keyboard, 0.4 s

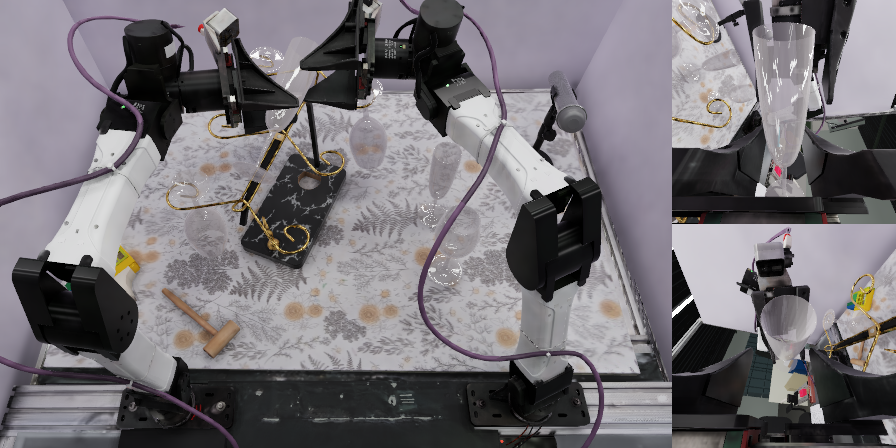R -50 515 562, -100 -5 2, -4 97 24, 78. L -82 533 523, 97 11 21, 17 -95 -28, 46. Camera 940, -2 85 52, 100 2 0

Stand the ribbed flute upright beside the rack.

R> a12 r1 w4 x4 L> f1 w1 x6
